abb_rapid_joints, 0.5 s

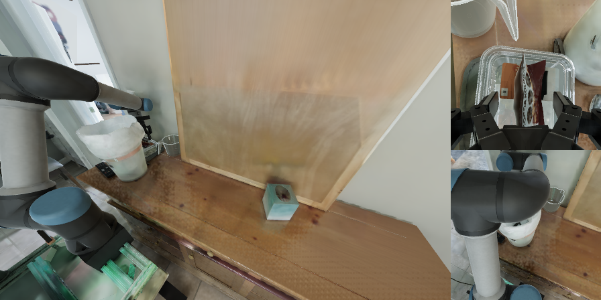R joints -156 -61 88 -97 -105 118, 493 300 111, -19 -37 -91, -98 5 18, 65. Camera 2 -562 639, 74 34 -58, 45 -89 5
MoveAbsJ [-155.7,-60.5,87.5,-97.3,-104.8,117.7], vmax, fine, tool0;
g_MoveTo 64.9;

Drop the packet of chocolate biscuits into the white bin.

MoveAbsJ [-155.7,-60.5,87.6,-97.5,-104.8,117.7], vmax, fine, tool0;
g_MoveTo 0.0;
